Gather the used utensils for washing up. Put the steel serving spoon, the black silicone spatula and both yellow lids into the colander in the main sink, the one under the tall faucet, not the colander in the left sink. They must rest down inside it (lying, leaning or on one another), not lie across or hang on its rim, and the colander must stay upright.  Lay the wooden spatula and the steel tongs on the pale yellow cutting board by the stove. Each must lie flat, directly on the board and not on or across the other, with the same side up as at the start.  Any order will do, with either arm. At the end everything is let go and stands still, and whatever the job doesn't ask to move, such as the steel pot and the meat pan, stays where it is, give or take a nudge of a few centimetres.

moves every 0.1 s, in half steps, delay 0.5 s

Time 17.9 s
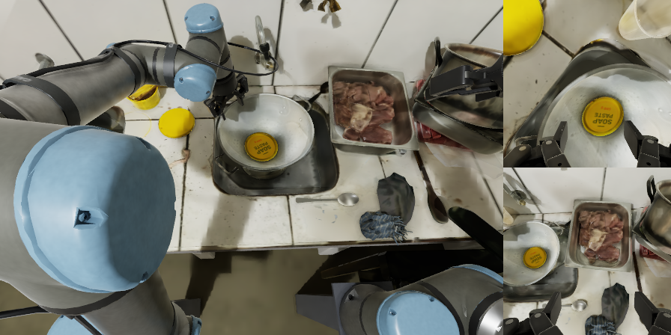C564 R589590330500590544600500499088 L485662380512599506569487571071

L412572538491420506500
L430570531493436504500
L463566516496466501500
L483562508499486501500
L499540501
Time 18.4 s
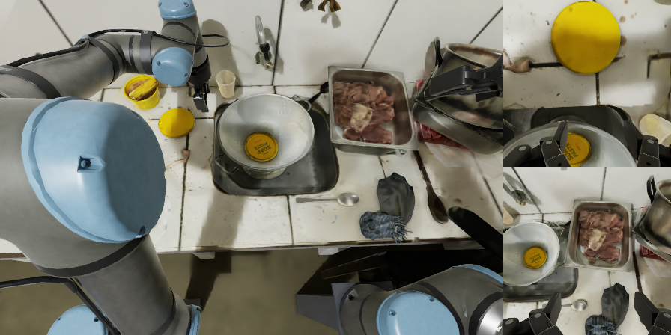C564 R589590330500590544600500499088 L463665390503600503493497600070

L500522500
L500504500
L501504499
hold
hold
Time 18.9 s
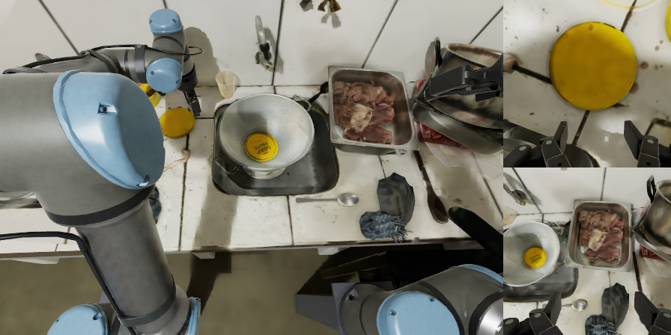C564 R589590330500590544600500499088 L451680395500600500458500591070

L501518499
L501536496500502500500
L501544496
L501538496
L493522496
L486514491
